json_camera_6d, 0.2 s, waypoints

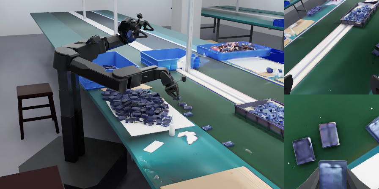R 210 18 1904, 50 84 22, -17 34 -92, 31. L 45 -413 2133, 88 43 -18, -42 57 -70, 99. Camera 733, 0 -94 -34
{"right": {"position": [0.210, 0.018, 1.904], "rotation": [0.850, -0.421, -0.316, -0.173, 0.343, -0.923], "gripper": 0.031}, "left": {"position": [0.045, -0.413, 2.133], "rotation": [0.196, -0.698, -0.689, -0.424, 0.574, -0.701], "gripper": 0.099}}

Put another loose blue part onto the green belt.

{"right": {"position": [0.219, 0.009, 1.958], "rotation": [0.861, -0.493, -0.129, 0.054, 0.341, -0.939], "gripper": 0.010}, "left": {"position": [0.045, -0.413, 2.133], "rotation": [0.196, -0.698, -0.689, -0.424, 0.574, -0.701], "gripper": 0.099}}
